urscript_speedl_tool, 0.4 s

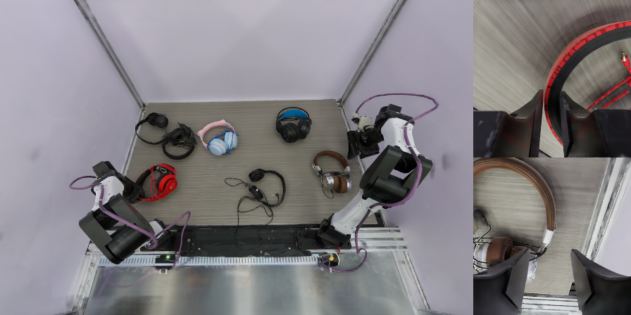R 488 741 439, -3 97 26, 100 1 8, 50. L -433 814 292, -19 95 26, 55 -12 83, 17. Camera 855, -2 86 51, 100 2 0

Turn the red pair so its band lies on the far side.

speedl(in_tool([0.000, 0.000, 0.000, 0.00, 0.00, 0.00]), a=5) # right
rq_move(112) # right
speedl(in_tool([0.089, 0.083, 0.044, -0.69, -0.23, 1.71]), a=5) # left
rq_move(255) # left
